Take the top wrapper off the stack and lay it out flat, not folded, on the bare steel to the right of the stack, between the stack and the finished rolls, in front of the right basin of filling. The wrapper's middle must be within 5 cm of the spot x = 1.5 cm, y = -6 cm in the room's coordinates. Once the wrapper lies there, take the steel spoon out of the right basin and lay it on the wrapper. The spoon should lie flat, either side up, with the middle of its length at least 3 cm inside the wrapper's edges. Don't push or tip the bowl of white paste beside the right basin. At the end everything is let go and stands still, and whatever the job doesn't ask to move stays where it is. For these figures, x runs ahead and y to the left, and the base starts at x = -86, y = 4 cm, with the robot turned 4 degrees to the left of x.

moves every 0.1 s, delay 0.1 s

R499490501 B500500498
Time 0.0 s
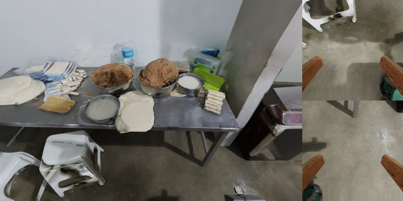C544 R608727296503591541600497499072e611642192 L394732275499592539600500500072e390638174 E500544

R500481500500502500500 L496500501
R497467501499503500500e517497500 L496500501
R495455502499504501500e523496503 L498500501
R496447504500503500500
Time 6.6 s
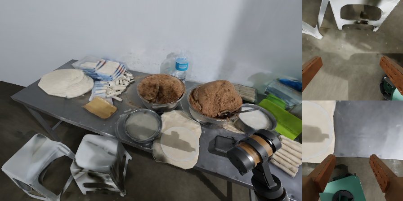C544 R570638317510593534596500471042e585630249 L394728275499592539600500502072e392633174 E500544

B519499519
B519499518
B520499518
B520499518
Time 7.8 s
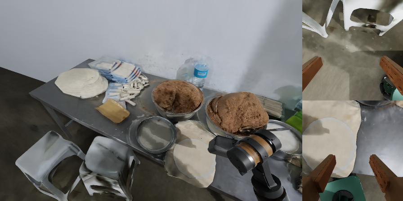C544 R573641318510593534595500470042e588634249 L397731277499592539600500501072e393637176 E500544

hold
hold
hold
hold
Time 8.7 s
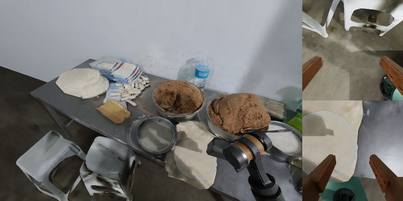C544 R574651318509596527594500467042e589635246 L397731277499592539600500501072e393637176 E500544

R506538500493504502494
R505531499494503502500
R504524499495502502500
R503512500
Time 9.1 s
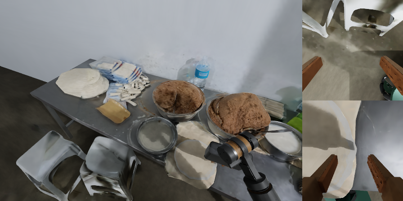C544 R577666318507598517593500463037e591637243 L397731277499592539600500501072e393637176 E500544

R501503500
hold
hold
R500504501501500500495
R500508501501500500495
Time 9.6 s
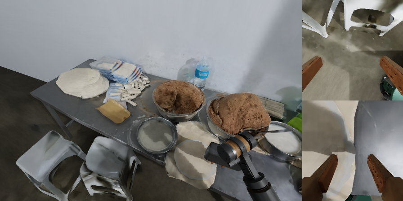C544 R577668318507598516593500463036e591637243 L397731277499592539600500501072e393637176 E500544

R501509501500500500494
R501509501500500499495
R500505500500500499470
R500501500500500500471
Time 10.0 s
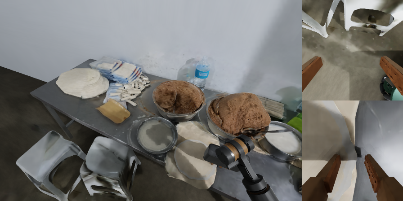C544 R577671319507598517593500462025e592638241 L397731277499592539600500501072e393637176 E500544

R500500500500500500481
R500500500500500500492
R500501500500500500495
R500501500500500500495
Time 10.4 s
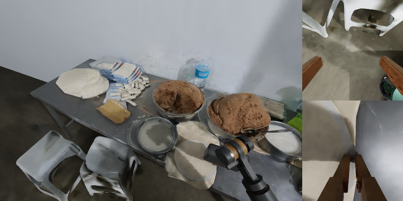C544 R577671319507598518593500462007e592638241 L397731277499592539600500501072e393637176 E500544

R500500500500500500495
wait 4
R505490498
R510479496
R517476494
R521477492
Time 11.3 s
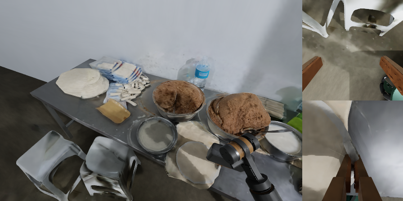C544 R580666317508598516593499462003e593638242 L397731277499592539600500501072e393637176 E500544

R531485488
R541493485
R546498482
R546500481
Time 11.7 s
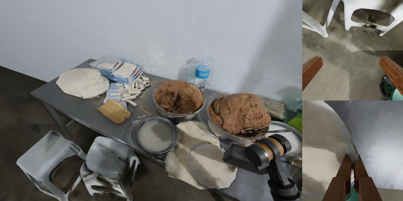C544 R595661311507598517593500463003e601639240 L397731277499592539600500501072e393637176 E500544

R546500481
R547501481
R545503482
R543504483
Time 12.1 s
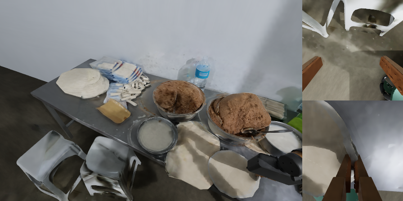C544 R615661303507598517593500463003e613640232 L397731277499592539600500501072e393637176 E500544

R533508487
R524511490
R519514491e522497480
R517517492e523496479
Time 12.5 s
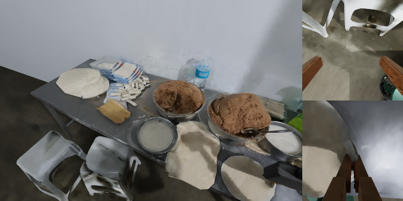C544 R628665298507598517593500462003e621640224 L397731277499592539600500501072e393637176 E500544

R517517492
R515517493
R509509497
R502502498e508498497
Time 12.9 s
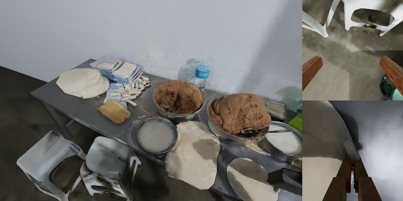C544 R634672296507598517593500462002e628640216 L397731277499592539600500501072e393637176 E500544

Re507498499
hold
hold
hold
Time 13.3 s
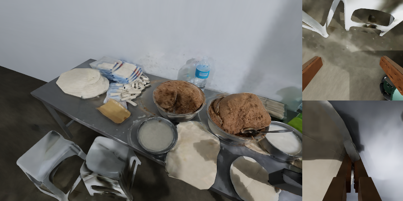C544 R634672296507598517592500462002e629639216 L397731277499592539600500501072e393637176 E500544

hold
R501489502502505502514
R500478503504510504507
R500464505507516507510
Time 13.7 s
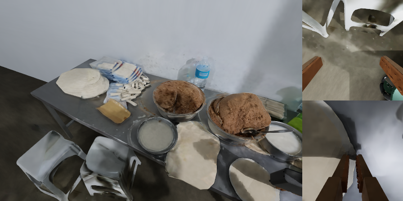C544 R635669295506598518590502457009e628639217 L397731277499592539600500501072e393637176 E500544

R500455506508521509508
R500452511509522509516
R501452513510522510513
R503455520510522510511
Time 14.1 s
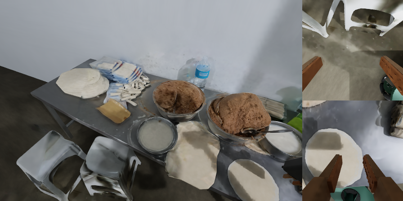C544 R635651298501596528571519433028e624639228 L397731277499592539600500501072e393637176 E500544

R505458526510523509506
R507462532510523509500
R508465538510522510500
R509468541509522509500e502484535
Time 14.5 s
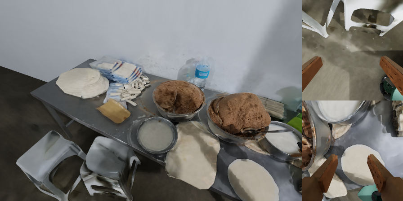C544 R637633310499591542540539417037e620635246 L397731277499592539600500501072e393637176 E500544

R509470542509522509500e505484530
R508478532507517507500
R506483525505512505500
R503491513502506503500
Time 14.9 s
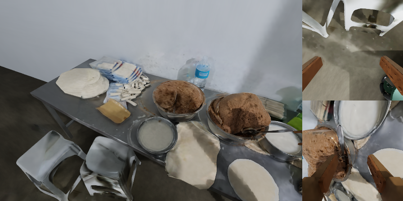C544 R641622326503585552509552415037e619630258 L397731277499592539600500501072e393637176 E500544

R500497503e508499499
Re508501496
hold
hold
